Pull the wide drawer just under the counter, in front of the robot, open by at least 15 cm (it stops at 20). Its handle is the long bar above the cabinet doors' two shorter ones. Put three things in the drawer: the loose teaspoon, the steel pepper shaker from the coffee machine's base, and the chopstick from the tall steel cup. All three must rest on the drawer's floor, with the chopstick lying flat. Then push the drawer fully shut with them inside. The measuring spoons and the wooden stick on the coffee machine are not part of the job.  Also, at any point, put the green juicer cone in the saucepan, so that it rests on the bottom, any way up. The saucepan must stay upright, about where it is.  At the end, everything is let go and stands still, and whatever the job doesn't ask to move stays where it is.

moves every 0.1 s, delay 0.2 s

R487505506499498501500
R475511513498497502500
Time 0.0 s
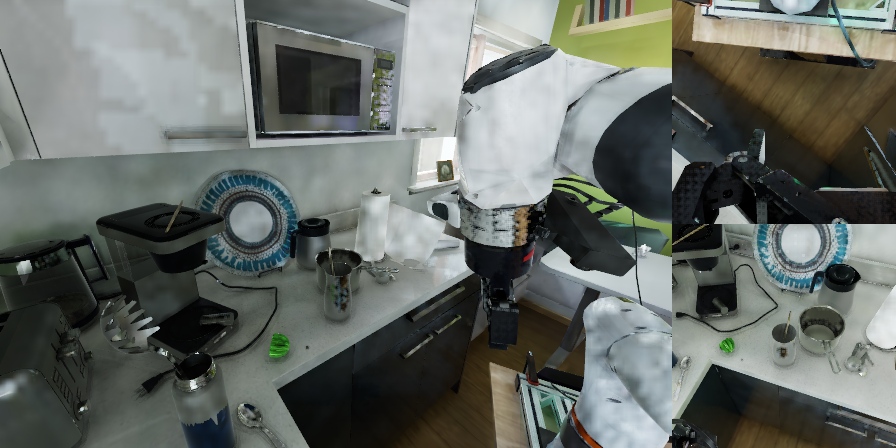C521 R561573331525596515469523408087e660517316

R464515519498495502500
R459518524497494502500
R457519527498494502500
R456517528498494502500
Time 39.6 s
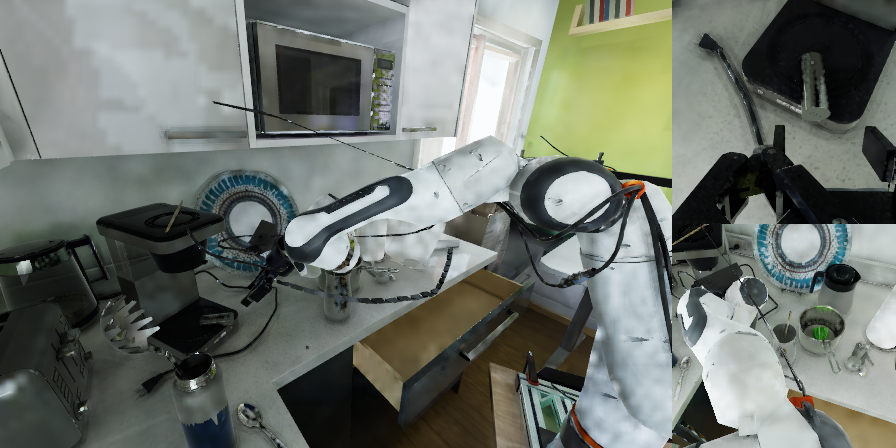C521 R440609397432573495495501600060e585527357

R476528502497498497500
R479528501497499496500
R482527500497499496500
R484526500498499496500
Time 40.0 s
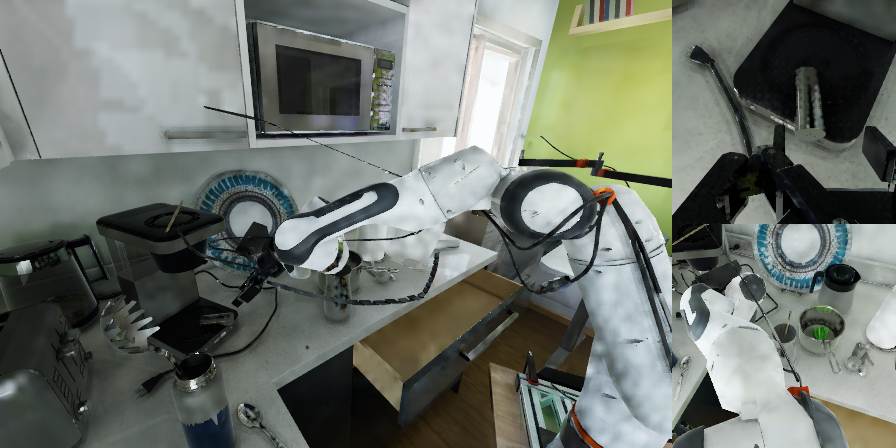C521 R434611398431572495495502600060e580531359

R485525500498498496500
R486525500498498496500
R488525499498498496500
R491524499498498496500
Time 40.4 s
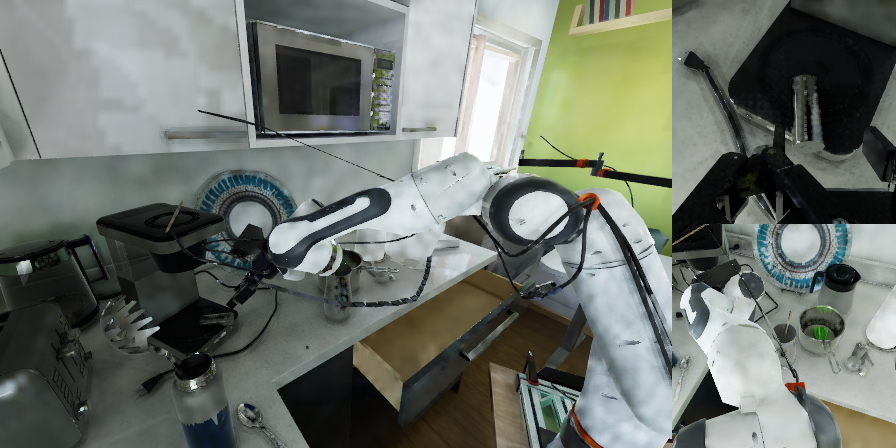C521 R430613399431572494495503600060e577534360

R493523498498498496500
R495522498498499496500
R496522497498499496500
R497522497498498496500
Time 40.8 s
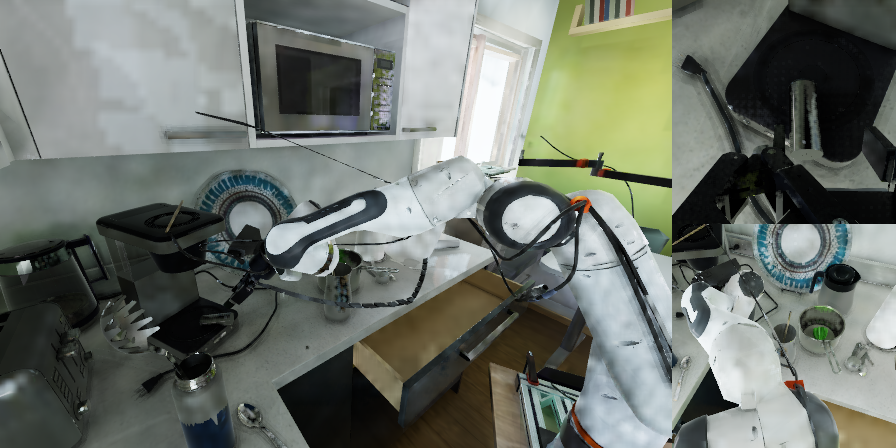C521 R429613399431572494495503600060e576536361

R497519498499499496500
R497513499
R498506500
hold
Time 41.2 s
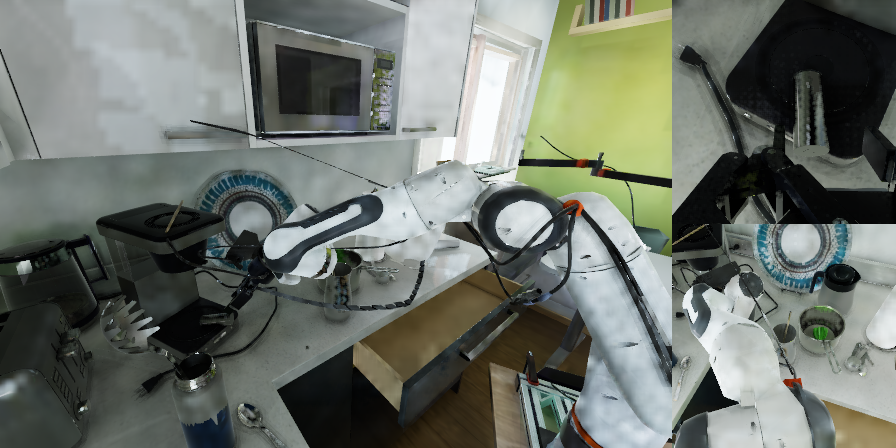C521 R428619398434575493494505600060e574538361

R501497500
R502497500
R502498500
R503499499
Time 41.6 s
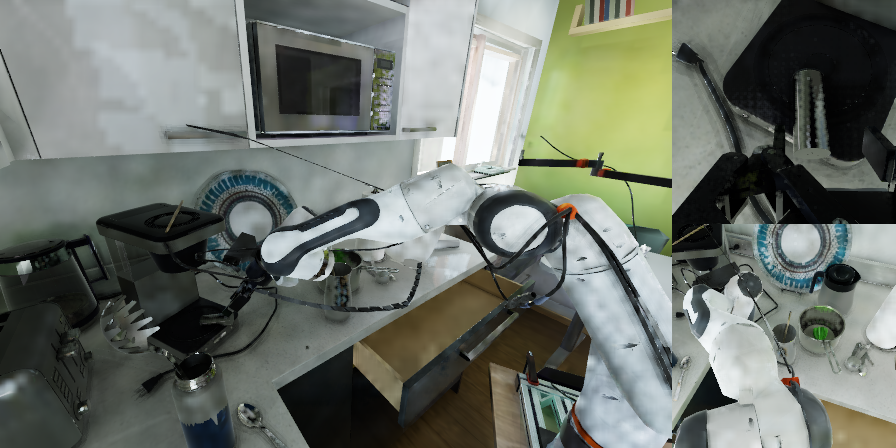C521 R427619398434575493494505600060e573539361

R503499499
R503499499
R503499499
R503499499
R503499499
R503500499
R503500499
R503500499
R502500499
R502500500
hold
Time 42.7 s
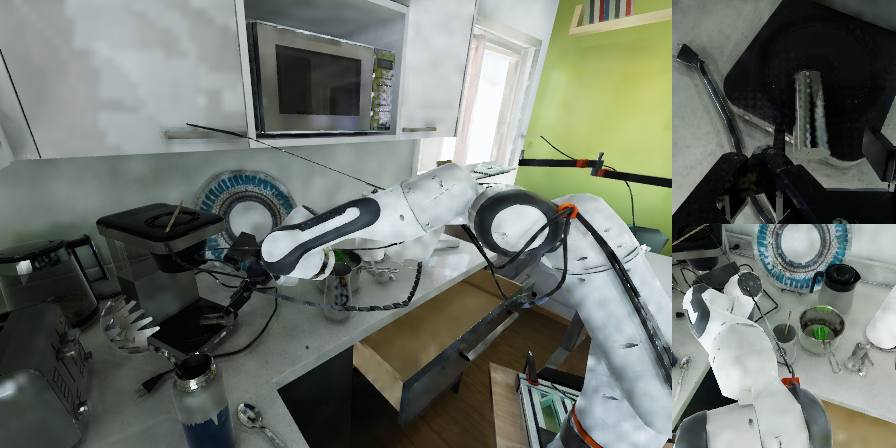C521 R428619398434575493494505600060e573538361

hold
hold
hold
hold
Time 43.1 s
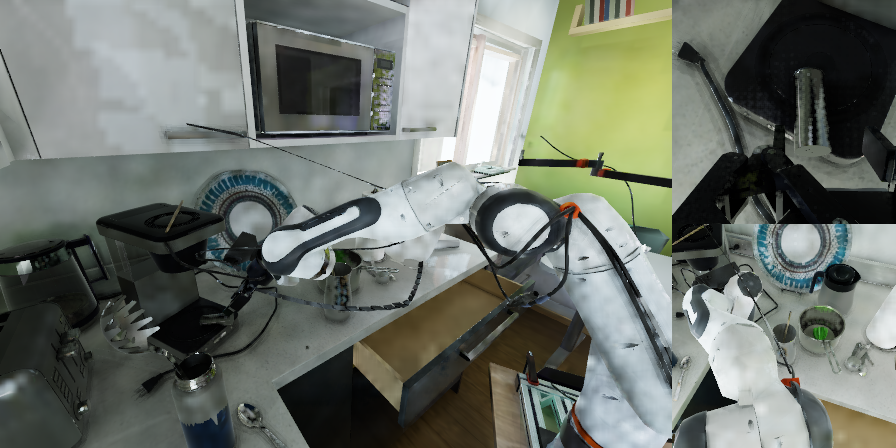C521 R428619398434575493494505600060e573538361

R494507498499500501494
R488514495499500501494
R482521494
R475526494
R473523496
R473518500
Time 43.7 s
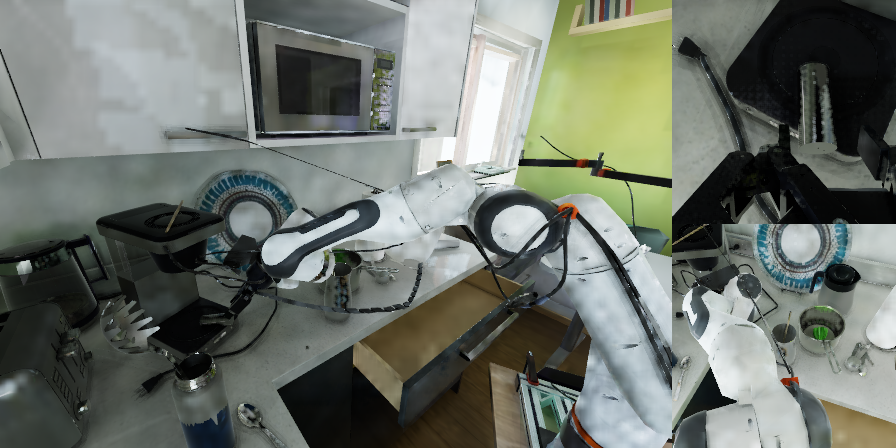C521 R428622396435576491494506600053e572540361

R476512503
R479508505501501503500
R481506505501501503500
R483505505502501502500
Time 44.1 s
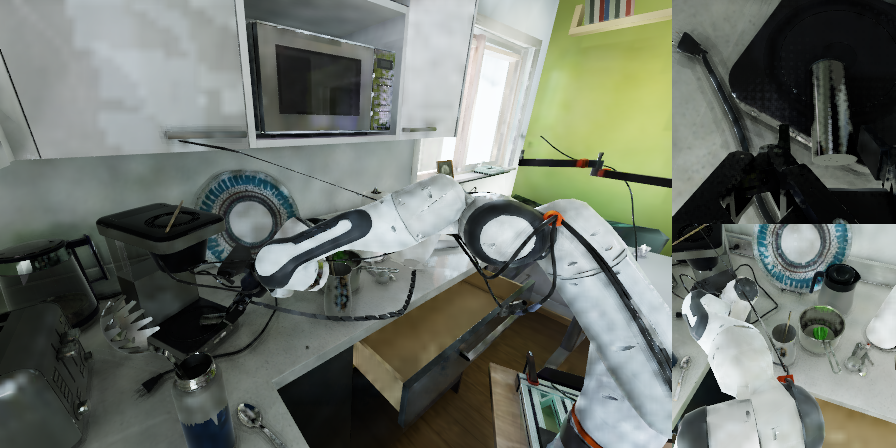C521 R425627395435576490493507600053e569543361

R484504504502501502500
R485504503
R486504503
R487504503
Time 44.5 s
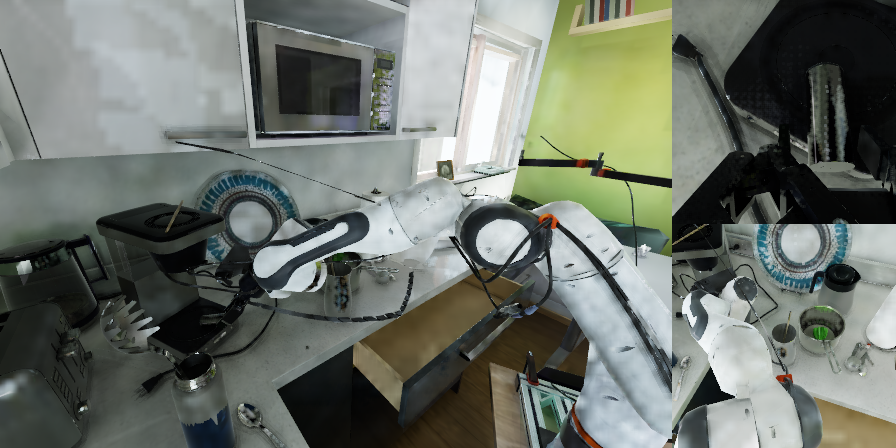C521 R423627395435576491493506600053e568545361

R487504504
R489504503
R491503503500501502460
R494501502500501502460
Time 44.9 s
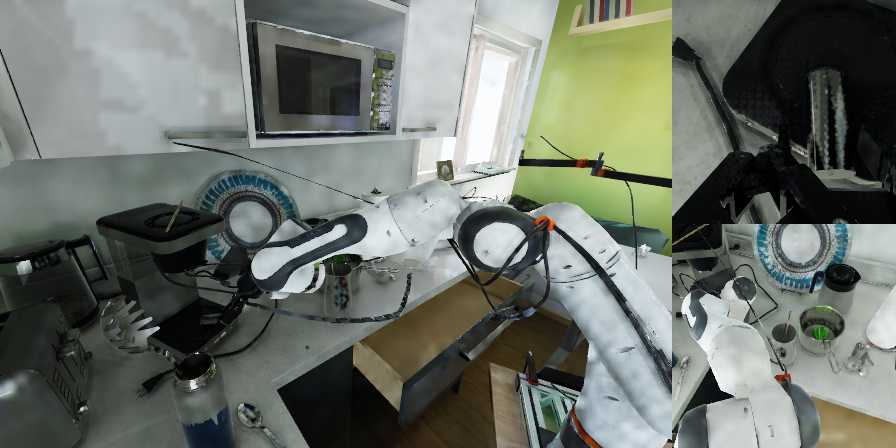C521 R422628396435575491493506600053e567546361

R497499501500501501460
R500498500500500500460
R501497499500500500467
R502498499500500500467
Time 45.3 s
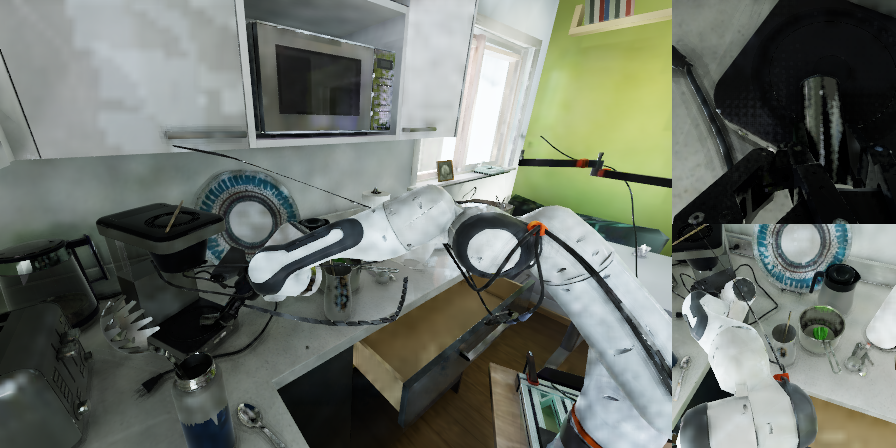C521 R420629396434575492494505600032e566548362

R502498499500500500468
R502499499
R502499499
R502499499
R502499499
R502498499
R503497499
R504490499
R505483499
R516476501
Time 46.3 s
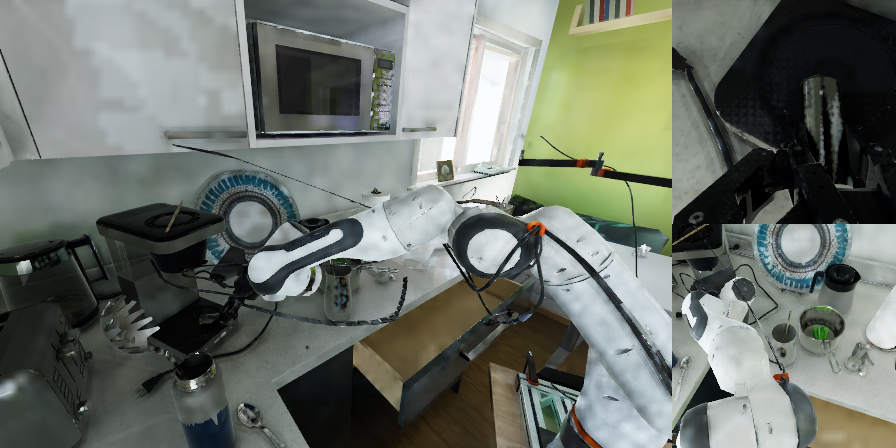C521 R419628396433574493494505600032e566547361

R529472502
R529479501
R525488499
R518496496498499498490
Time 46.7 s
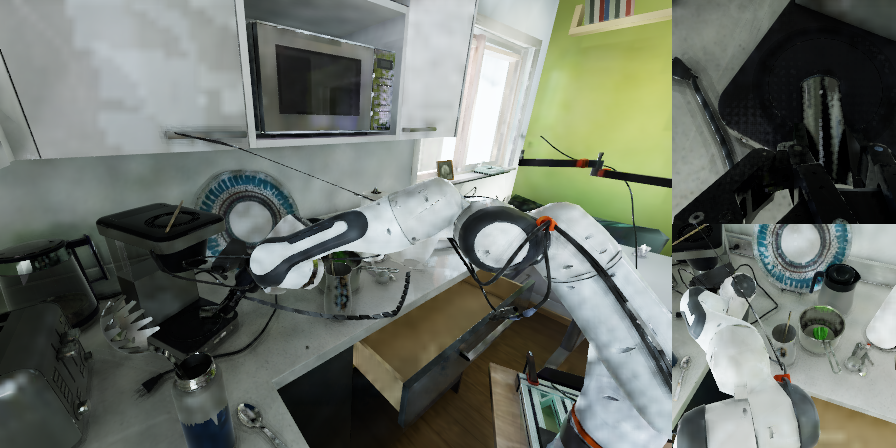C521 R422621398432574494495503600032e569544361

R512501494498498498490
R509503495498498499490
R507502496
R506500497
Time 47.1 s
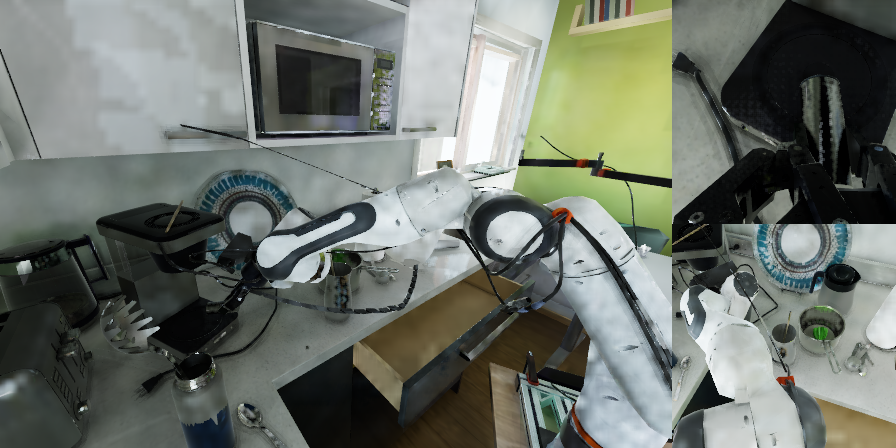C521 R425619398433574494496504600032e571540360

R504498498
R502498498
R501498499
hold
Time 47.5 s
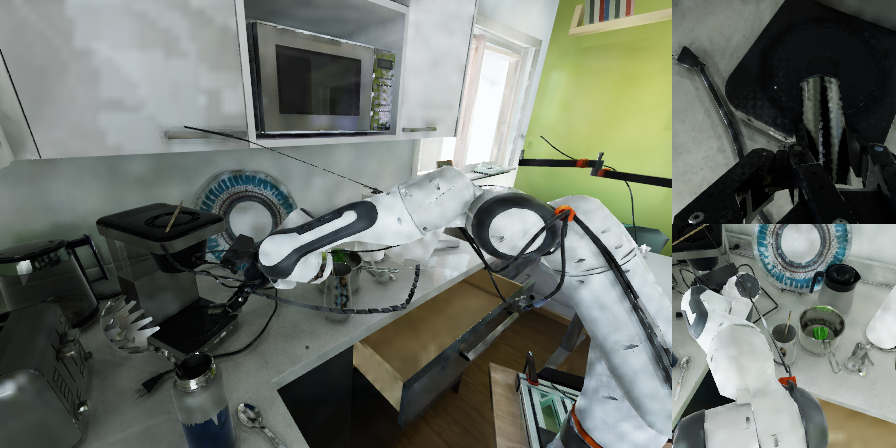C521 R427620397434574492494505600032e572539360

hold
hold
hold
hold
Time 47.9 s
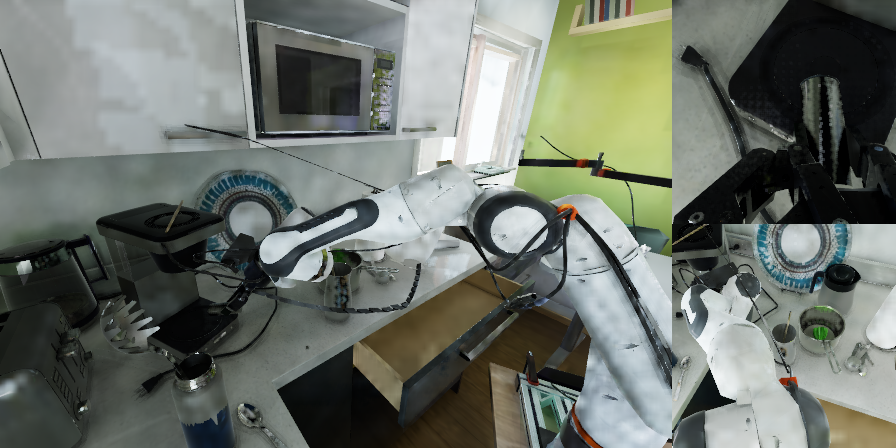C521 R427619397434574492494505600032e573539361

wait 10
R513501497501498500490
R528500494501495500490
R536500492502494500490
R546500491503493500490
R551502488504493499490
R553504487505493499490
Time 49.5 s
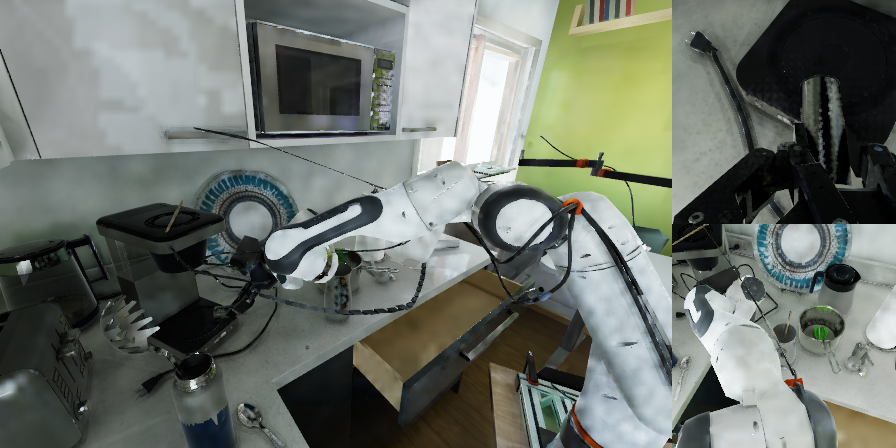C521 R433621396434574488488505599032e577535362

R555506486506492498490
R557506485507491498490
R556505486507492498490
R556504486507491498490
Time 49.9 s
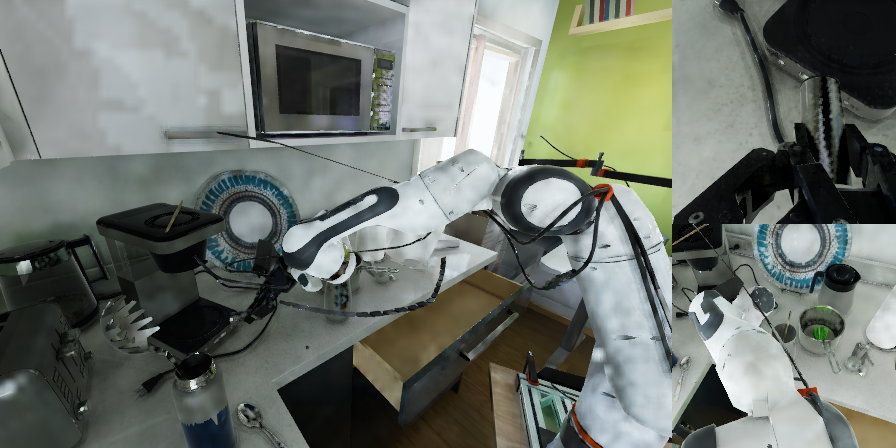C521 R446623392436575484478502598032e584529361

R557503486508491497490
R556502487507490497490
R557501486507490496490
R557500486507489496490
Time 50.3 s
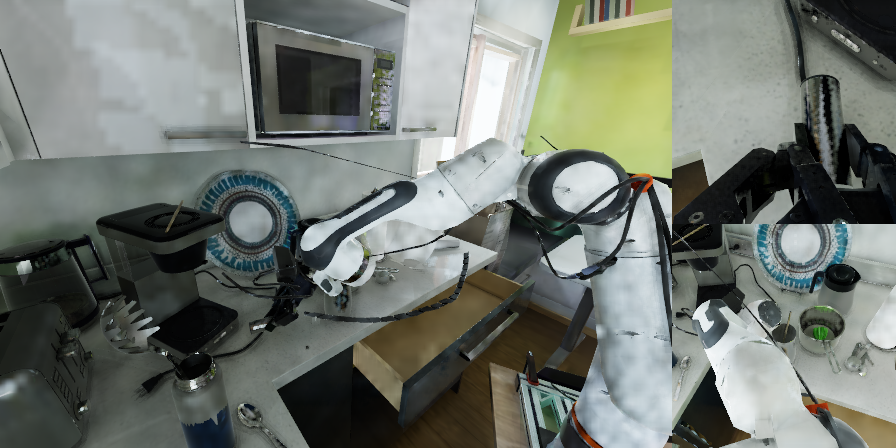C521 R459625388439577482469497595032e592523358

R556500487506489497490
R556500487506489497490
R557501489506489497490
R555501490505490497490
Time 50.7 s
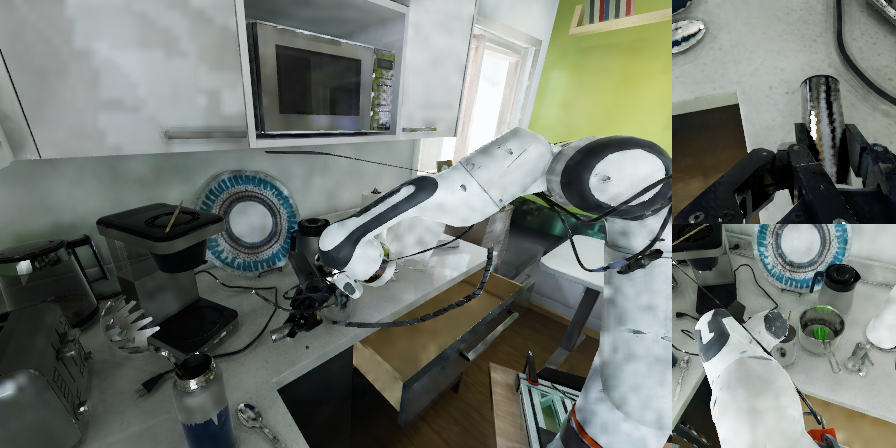C521 R473627384443580480458493590032e599517353

R555502491505489497490
R556502493504489497490
R554503495504489497490
R554503499504489498490
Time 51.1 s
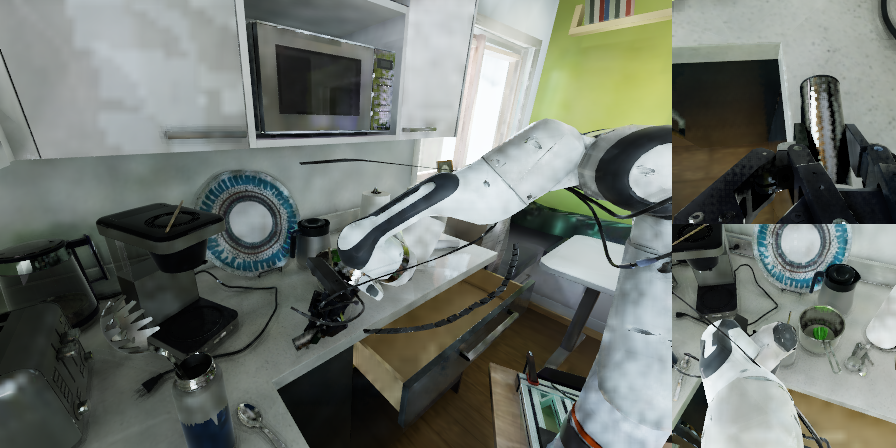C521 R488629381448582476447491585032e606514347

R554504502503489498490
R552504503503489498490
R552505507502489498490
R552507509502489497490
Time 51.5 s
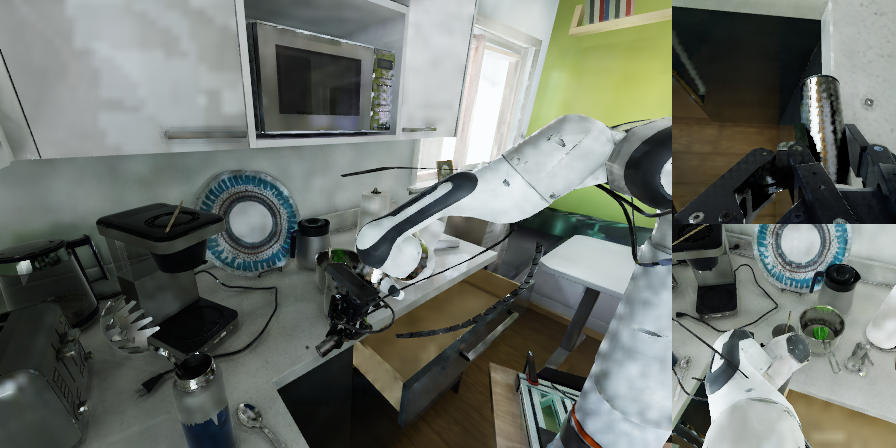C521 R502632381453584473437490577032e611512343

R550507511501489497490
R550508513501488496490
R550509515501487496490
R548509516501488496490
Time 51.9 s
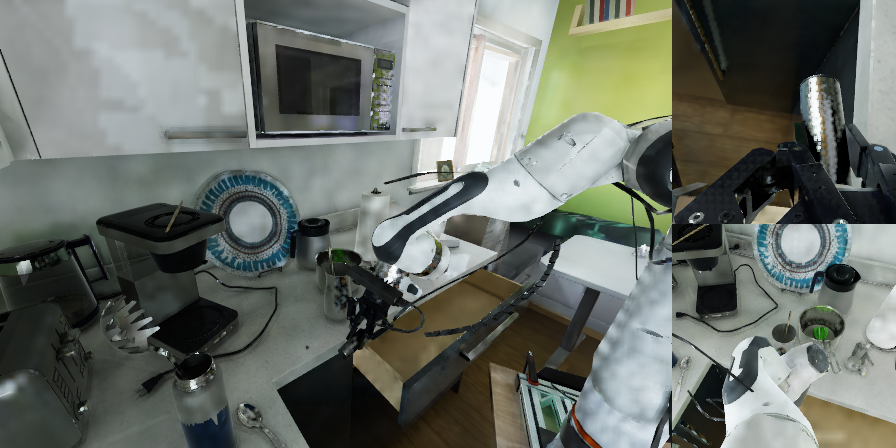C521 R515635384457584467429491570032e614511341

R549509518501488496490
R549509518500488496490
R548508518500488496490
R548508519500487495490
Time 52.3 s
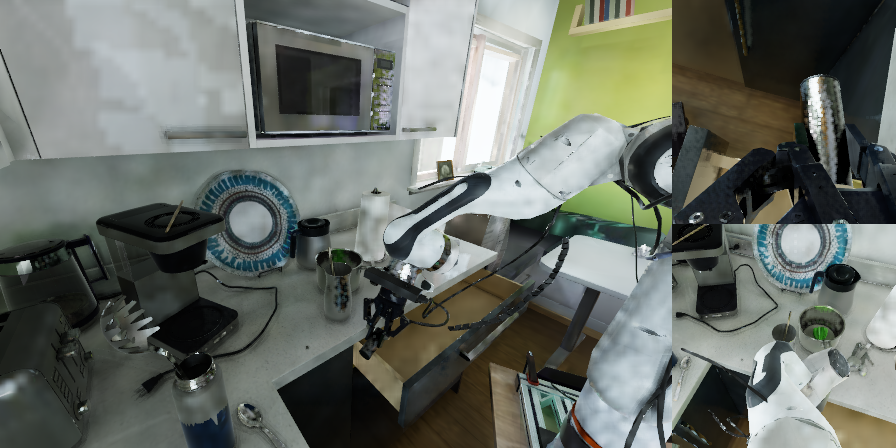C521 R529638388463585462421493561032e616510343

R549508519500487495490
R547509518500488495490
R546513519499488496490
R545518519499488496490
